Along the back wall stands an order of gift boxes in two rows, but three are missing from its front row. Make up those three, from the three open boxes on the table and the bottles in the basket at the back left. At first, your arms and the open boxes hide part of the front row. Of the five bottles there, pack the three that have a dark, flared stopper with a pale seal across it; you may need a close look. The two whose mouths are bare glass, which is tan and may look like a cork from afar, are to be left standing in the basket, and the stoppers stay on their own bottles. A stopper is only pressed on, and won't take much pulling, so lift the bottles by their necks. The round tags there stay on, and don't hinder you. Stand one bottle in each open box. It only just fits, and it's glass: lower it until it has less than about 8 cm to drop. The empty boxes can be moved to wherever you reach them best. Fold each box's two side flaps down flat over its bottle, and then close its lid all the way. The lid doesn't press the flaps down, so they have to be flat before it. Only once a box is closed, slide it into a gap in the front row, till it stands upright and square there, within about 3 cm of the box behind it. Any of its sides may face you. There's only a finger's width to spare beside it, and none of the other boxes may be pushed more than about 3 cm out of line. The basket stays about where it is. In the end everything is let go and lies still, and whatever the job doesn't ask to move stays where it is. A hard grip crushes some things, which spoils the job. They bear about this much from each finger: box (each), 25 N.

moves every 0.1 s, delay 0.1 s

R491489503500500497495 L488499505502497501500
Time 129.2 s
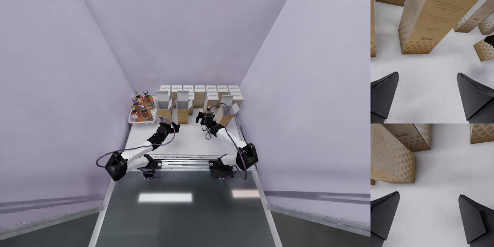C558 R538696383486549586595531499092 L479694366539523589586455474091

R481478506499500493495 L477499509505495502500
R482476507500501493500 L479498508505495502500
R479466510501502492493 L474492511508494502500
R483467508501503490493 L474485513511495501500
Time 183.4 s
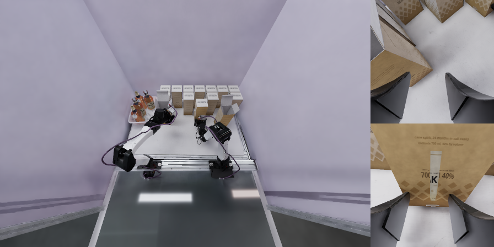C558 R537724402498510599600500502061 L468687383541549577579523443055

R505498538 L465470505492479494493
R507499539501501500500 L464474505491478494494
R506501533 L469480504491481495495
R507498535502502500500 L467479507491479495500
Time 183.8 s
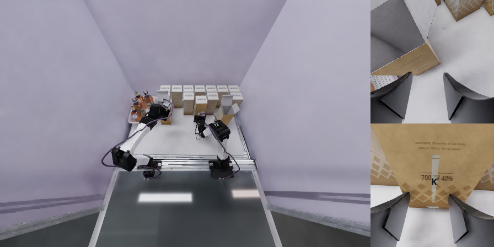C558 R537723413498508600600501501061 L458678385529553580589516457049

R509496535503502500500 L465481507489478494500
R508497528503502500500 L471484506491481495500
R509499521503501500500 L467481507491479494494
R509500511 L466481506490477494494
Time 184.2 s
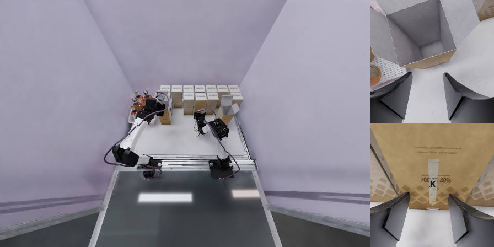C558 R537722421499506600600501501061 L450672388518558580595510472048

R508501507 L464478509489476493494
R509501507 L464478509490476494500
R509501507 L474488502492482495500
R509504500500501500500 L484496496494488497500
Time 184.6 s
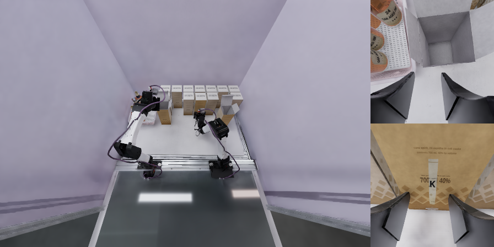C558 R537722421499506600600501501061 L441665393506563577599503490042

R508507493499502499500 L491500494496492498500
R506508487498501499500 L493498496498495499500
R506508485497501499500 L494495499500495499500
R505510483497501499500 L494494501501496499500
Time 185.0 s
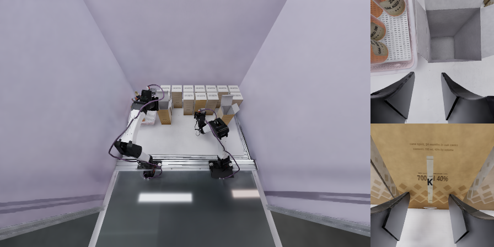C558 R539723422498506600600501502061 L439666391502568574600502495042

R503506483 L495494502502496499500
R502504483498501499500 L496496502
R501502483 L498498502
R501500483 L500498501
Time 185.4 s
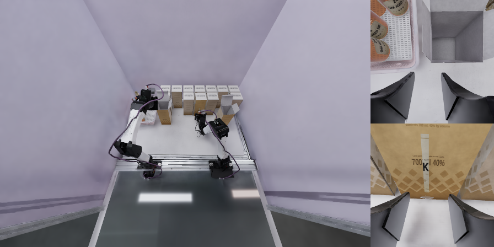C558 R540727418499510599600499501061 L438665391500567574600501499042

R501498484499501500500 L500499501
R501495487 L500500501
R500492490
R499490491
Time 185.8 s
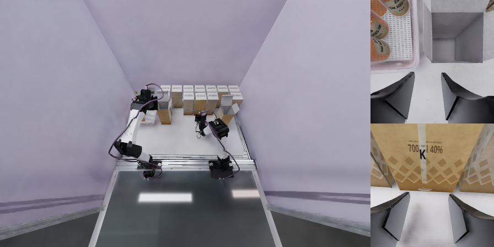C558 R541729417499512599600498501061 L438665391500567574600501499042

R499490491
R499490491
R498490493
R497492496
